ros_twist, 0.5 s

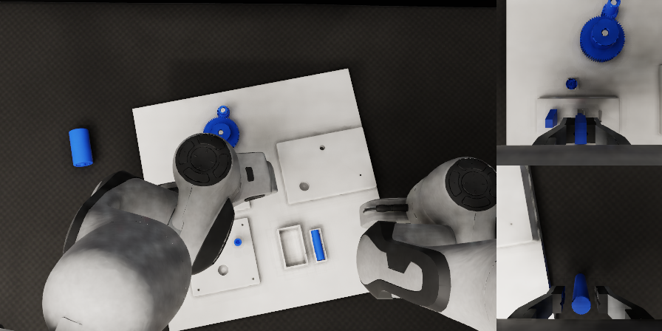R 423 -240 35, -2 0 -100, 3 -100 0, 34. L 459 90 38, 0 0 -100, 19 -98 0, 11. Camera 276 35 1121, 21 0 -98, 0 -100 0

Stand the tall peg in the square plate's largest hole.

right_twist: {linear: {x: 0.003, y: 0.000, z: -0.004}, angular: {x: 0.00, y: 0.00, z: 0.00}}
right_gripper: {position: 0.037}
left_twist: {linear: {x: 0.002, y: 0.001, z: -0.004}, angular: {x: 0.00, y: 0.00, z: 0.00}}
left_gripper: {position: 0.000}
